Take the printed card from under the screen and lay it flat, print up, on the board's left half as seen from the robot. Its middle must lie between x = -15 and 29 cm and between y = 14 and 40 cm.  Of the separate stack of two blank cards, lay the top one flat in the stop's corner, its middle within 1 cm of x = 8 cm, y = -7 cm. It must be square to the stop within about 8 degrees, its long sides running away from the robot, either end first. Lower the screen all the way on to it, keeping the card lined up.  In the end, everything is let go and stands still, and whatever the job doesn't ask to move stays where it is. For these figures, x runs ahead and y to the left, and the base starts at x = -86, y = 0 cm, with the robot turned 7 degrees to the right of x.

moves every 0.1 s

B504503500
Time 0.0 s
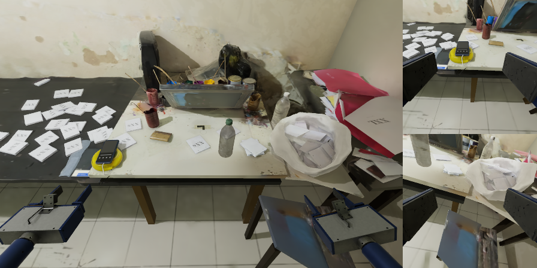C542 R598644333499539592595473513086e614621192 L397637334497534594600499503086e400625191 E500543

R498500499 L499503499 B508506498
R498500499 L499502499 B512509497
B514511496
B515512496
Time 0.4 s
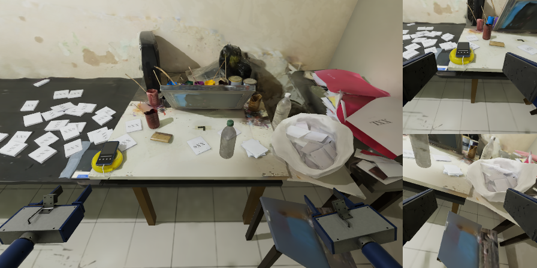C542 R598644333499539592595473513086e614621192 L397637334497534594600499503086e401625190 E500543

L500502500 B515512495
B515512495
B515512495
B515512495
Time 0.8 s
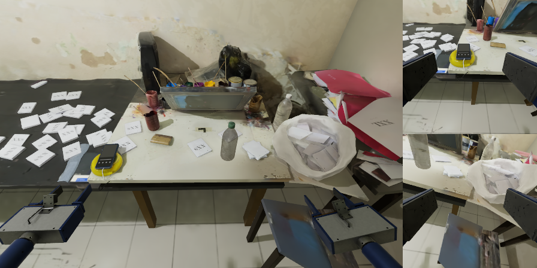C542 R598644333499539592595473513086e614621192 L397637334497534594600499503086e401625190 E500543

B515512496
B515512496
B515513496
B515513495
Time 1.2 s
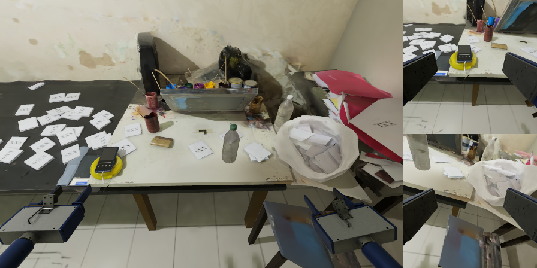C542 R598644333499539592595473513086e614621192 L397637334497534594600499503086e401625190 E500543

B515513495
B516512495
B516512496
B516512496
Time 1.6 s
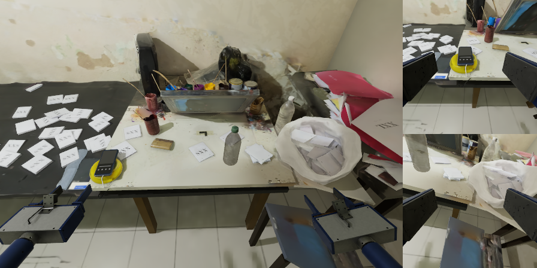C542 R598644333499539592595473513086e614621192 L397637334497534594600499503086e401625190 E500543

B515512496
B515512495
B515512495
B515512495
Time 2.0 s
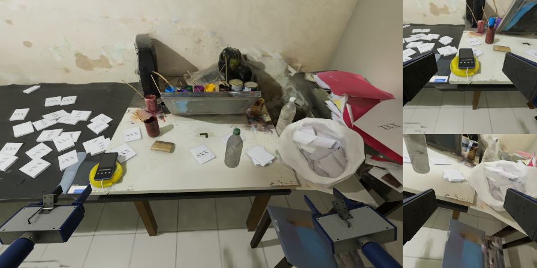C542 R598644333499539592595473513086e614621192 L397637334497534594600499503086e401625190 E500543

B515512495
B515512496
B515512496
B515513496
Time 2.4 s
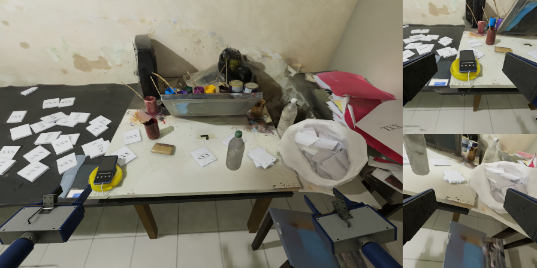C542 R598644333499539592595473513086e614621192 L397637334497534594600499503086e401625190 E500543

B515513496
B515513495
B515512495
B515512495
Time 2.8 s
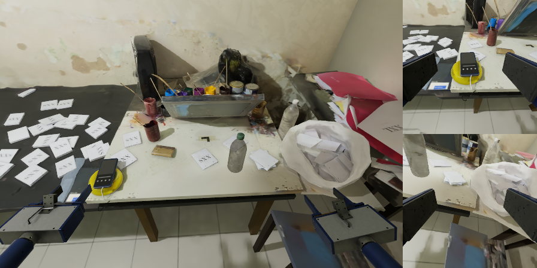C542 R598644333499539592595473513086e614621192 L397637334497534594600499503086e401625190 E500543

B516512495
B516512496
B516512496
B515512496
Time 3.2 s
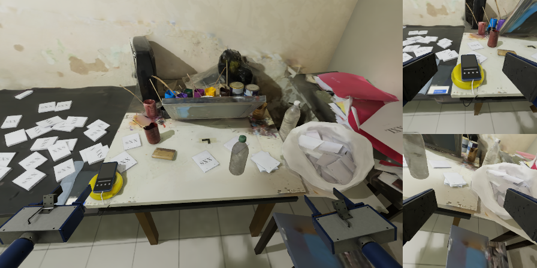C542 R598644333499539592595473513086e614621192 L397637334497534594600499503086e401625190 E500543

B515512495
B515512495
B515513495
B515513495
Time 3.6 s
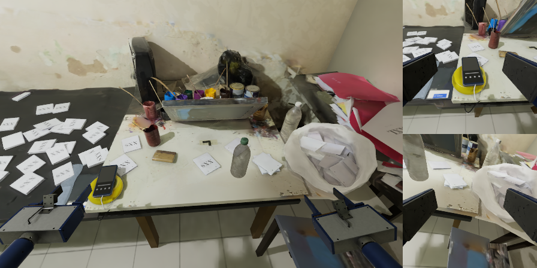C542 R598644333499539592595473513086e614621192 L397637334497534594600499503086e401625190 E500543

B515513496
B515512496
B515512496
B515512495
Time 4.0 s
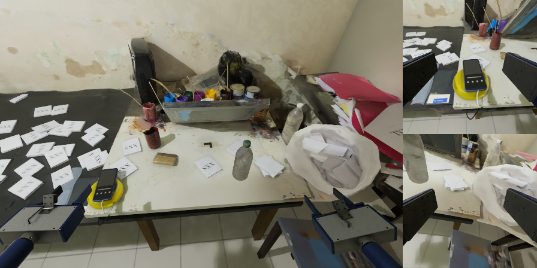C542 R598644333499539592595473513086e614621192 L397637334497534594600499503086e401625190 E500543

B515512495
B515512496
B515512495
B515512495
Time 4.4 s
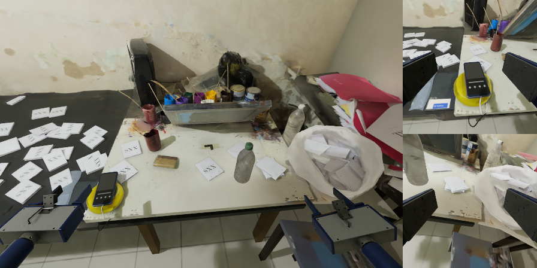C542 R598644333499539592595473513086e614621192 L397637334497534594600499503086e401625190 E500543

B515513496
B515513496
B516513495
B516512495
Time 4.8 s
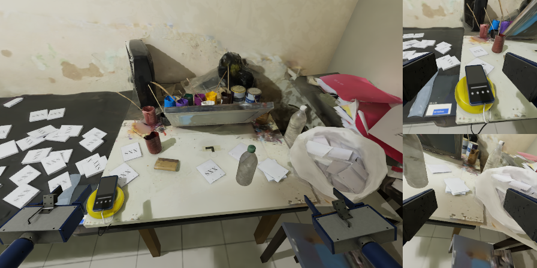C542 R598644333499539592595473513086e614621192 L397637334497534594600499503086e401625190 E500543

B516512495
B515512496
B515512496
B515513496
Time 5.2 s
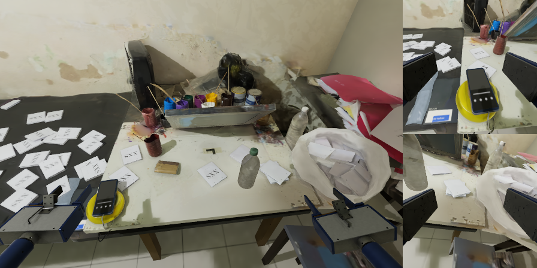C542 R598644333499539592595473513086e614621192 L397637334497534594600499503086e401625190 E500543

B515512495
B515513495
B515512495
B515512495
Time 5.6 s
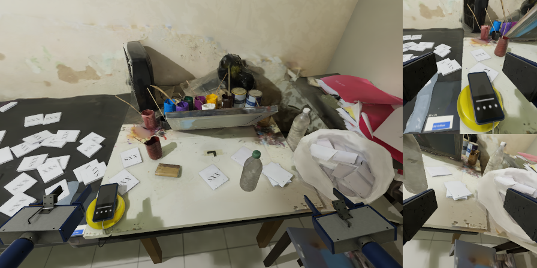C542 R598644333499539592595473513086e614621192 L397637334497534594600499503086e401625190 E500543

B515512496
B515512496
B515513496
B515513496
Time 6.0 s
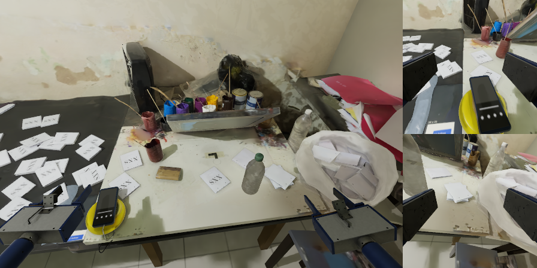C542 R598644333499539592595473513086e614621192 L397637334497534594600499503086e401625190 E500543

B515513495
B515512495
B515512495
B515512495
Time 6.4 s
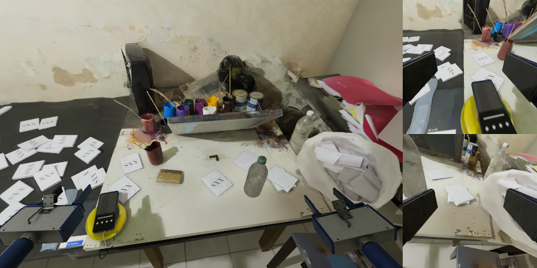C542 R598644333499539592595473513086e614621192 L397637334497534594600499503086e401625190 E500543

B515512496
B515513496
B515513496
B515513495
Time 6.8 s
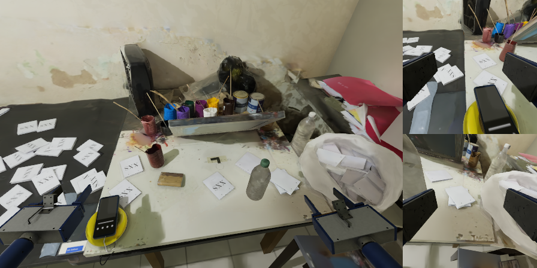C542 R598644333499539592595473513086e614621192 L397637334497534594600499503086e401625190 E500543

B515512495
B515512495
B515512495
B515512496
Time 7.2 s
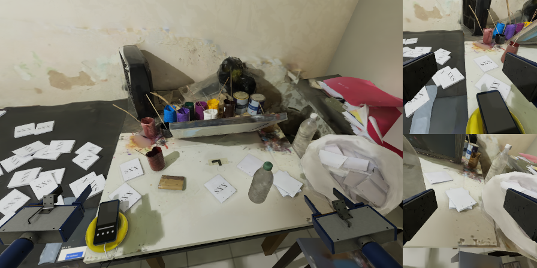C542 R598644333499539592595473513086e614621192 L397637334497534594600499503086e401625190 E500543

B516512496
B516512495
B515513496
B515513495
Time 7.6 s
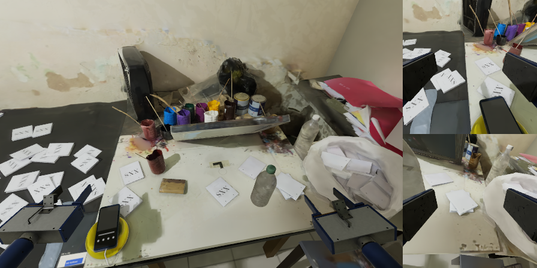C542 R598644333499539592595473513086e614621192 L397637334497534594600499503086e401625190 E500543

B515513495
B511509497
B508506498
B504503499
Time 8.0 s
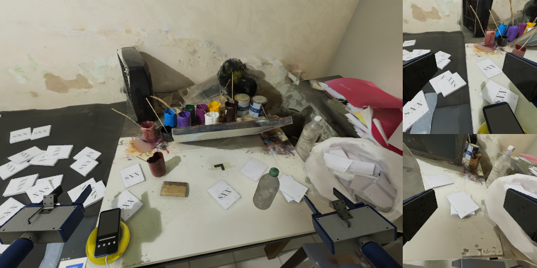C542 R598644333499539592595473513086e614621191 L397637334497534594600499503086e401625190 E500543

hold
hold
hold
R492503498499501502500 L510502501499502500500
R485505497499501503500 L520505502498505500500
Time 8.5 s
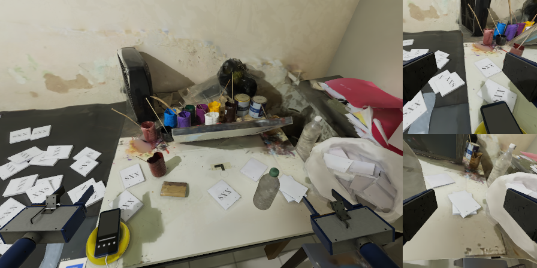C542 R596645332499541591596475512086e610622191 L400638334499535594600499501086e400625192 E500543

R473509494498502506488 L536508504496509500488
R464513492497503508488 L549511506494512500488
R456515490496504510485 L560512508493514499485
R452517489496505511488 L565513509492516499489
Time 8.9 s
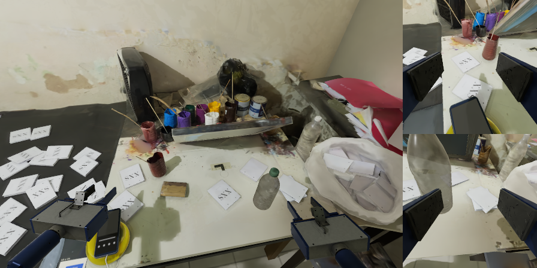C542 R580651329498544590599487509069e592622188 L422643337516544588599497483068e397630201 E500543

R451517490496505511485 L566514509492516500486e487516544
R452517490496505511488 L566514509493516500489
R454516493496505512486 L565513512493516500487
R456516495495504512490 L565513514493516500489
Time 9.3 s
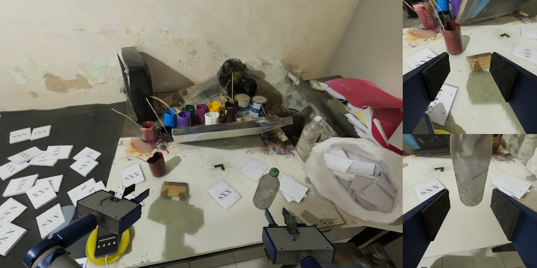C542 R559658325496549587600504503051e568616186 L450650341536554576592494461050e394636222 E500543

R460513500495504511489 L563512518493516499489
R464511504496505511491e458486510 L561512520493516499492
R469508510496505511491 L558511524493516500492
R473507514496504511493 L556511527493515500494
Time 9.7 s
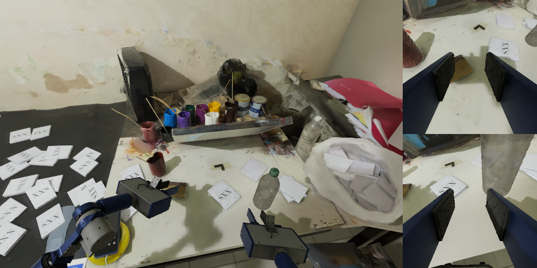C542 R545663327493554584598520496039e552611191 L476657349553561559580488441038e396635249 E500543

R478505518496504510494 L553510529493514499494
R481503520496504510495 L551509530493514499495
R482503521497504510494 L548509529494513499495
R483504520497504509500 L547509528494513499500
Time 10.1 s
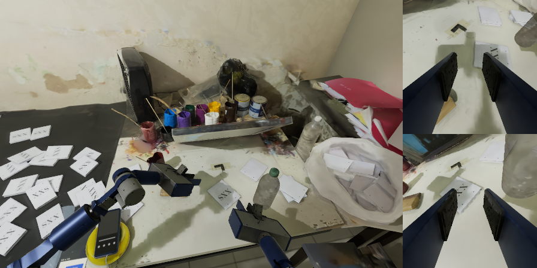C542 R537664336490557582594533489032e543611200 L497663361563566540566480427031e404627274 E500543

R484508519497503508500 L542513524495512500500
R491505511498502504500e495503513 L523504514498506499500e517483523
R492506510498501504500 L522507511497505499500
R492512510 L519516505497504500500
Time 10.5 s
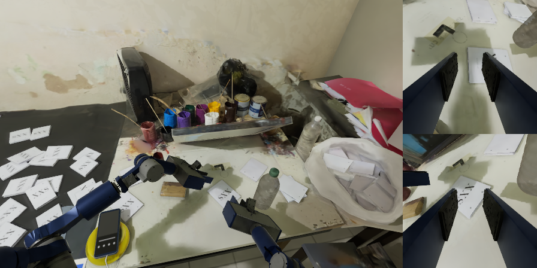C542 R532667341487559580591539486031e540612207 L508669367567568529558477422031e412619286 E500543

R494517507e500505509 L512513500
R497511503 L503509498
R499503501 L500503498
hold
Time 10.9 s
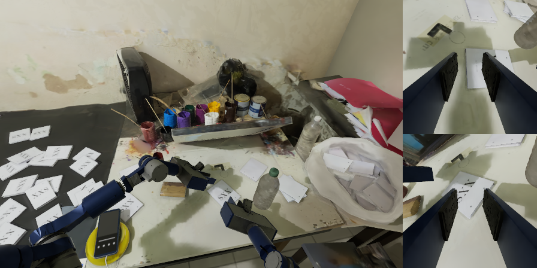C542 R531671342487559579590540485031e540614209 L510671367568568528557476421031e415618287 E500543

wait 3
R504505509 L509508503
R508511518 L517516506501499500500
R507515519 L517518504
R504518515 L513520501
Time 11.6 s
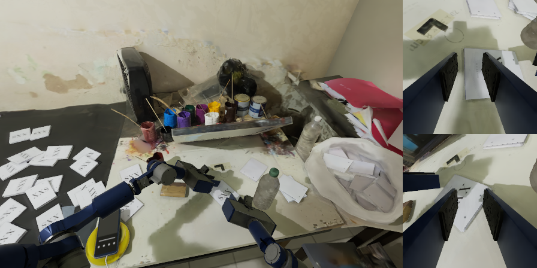C542 R533676348487559580591540485031e542618214 L515678368567568529558477422030e420616288 E500543

R502513508 L508514500
R500507503 L503507499
R500503501 L501502499
L500500500
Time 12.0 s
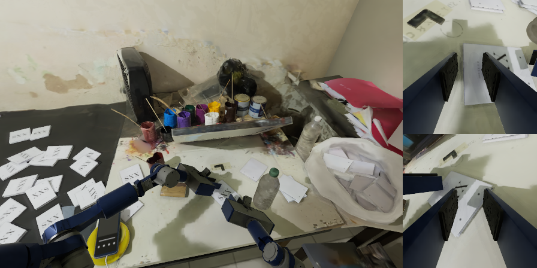C542 R533679349487559579591540486031e544620217 L516681368567568529558477422030e422616288 E500543

hold
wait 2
R499503501 L503501500
R499505502501501500500 L505502499
R498504504 L505501498
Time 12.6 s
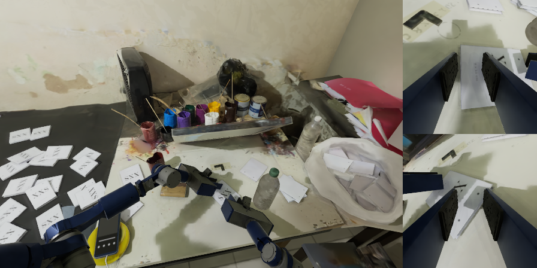C542 R533681350487559580590540485031e544620217 L518681368567568529558477422030e423616288 E500543

R497502504 L504501497
R497499503 L502499497
R498497502 L501496498
R498489501 L500490498
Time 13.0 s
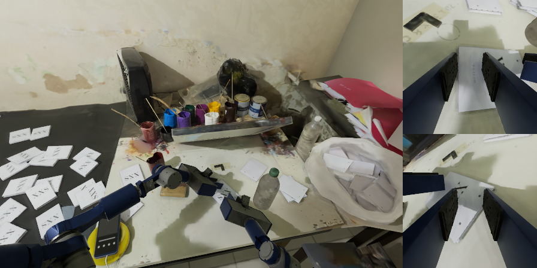C542 R532680351488559580590540485031e543619218 L518680367567568530558477422030e423616287 E500543

R497482500 L499484498
R497480499 L498481498
R496481499 L497482497
R497489500 L498490498
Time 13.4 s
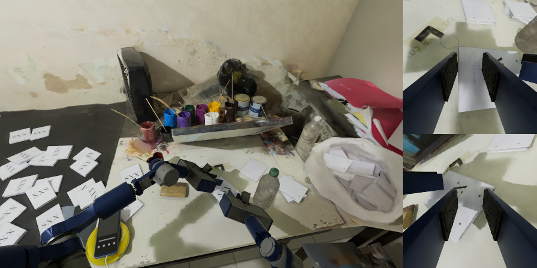C542 R531673351488559580590540484031e539616217 L517673367567568530558478422030e421617287 E500543

R499496500 L499498499
hold
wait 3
R493498498500495500500 L492498495499496499500
R487497496500491500500 L484497490500492499500
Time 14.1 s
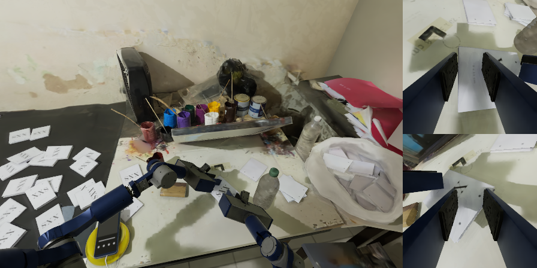C542 R529672350484559579591540489031e540617217 L515672366566567533561477424030e419620283 E500543

R481495493500488500500 L475498485500488500500
R476494492500486500500 L470497482500485501500
R472494491500483500500 L466498479500483501500
R470495490500480500500 L463498477500482500500
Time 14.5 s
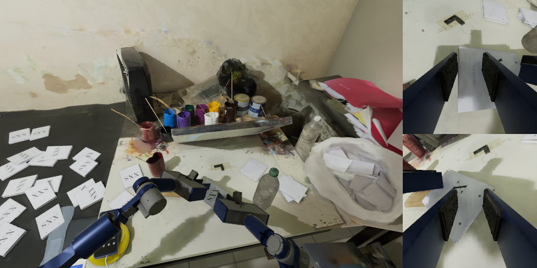C542 R519671346467559573591539509031e549623218 L501670359556568548577478441030e415631266 E500543

R467496490500478500500 L460501475499479500500
R466498490501478500500 L460502473499478500500
R464499490500477500500 L460503472500477500500
R463500489500476500500 L459503471500477500500
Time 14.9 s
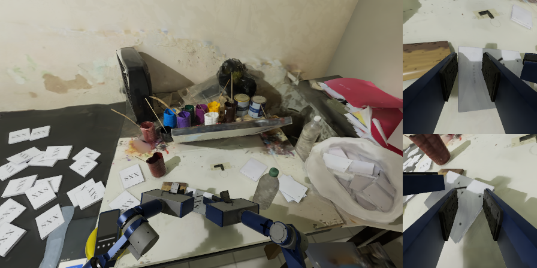C542 R504669342445559559583539539031e560630227 L484670348537568564593478470030e418637240 E500543

R462500489500476500500 L460503471499477499500
R461501489500477500500 L461504471499477499500
R461502489500477500500 L462505472500477500500
R461503489500477500500 L463505472500477500500e527482448
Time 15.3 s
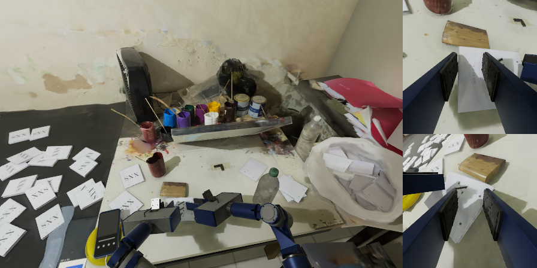C542 R487670338428559537565538566031e566633242 L466671336514567573597477504030e427634217 E500543

R464508490499478500500 L467509474500479500500e525481456
R466512491499480500500 L470514476499480500500
R475516493499486501500 L479517483499486500500
R483517495500490501500 L486519489500490500500
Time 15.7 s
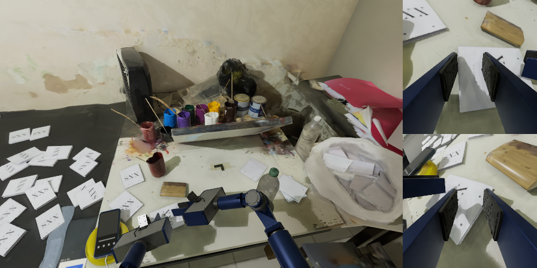C542 R475676335421559517546539580031e566630255 L455677327495568573593476529030e434628203 E500543

R492515498500495500500 L492516493500495500500
R498512499 L496512497
R500507499 L498506500
R500502499
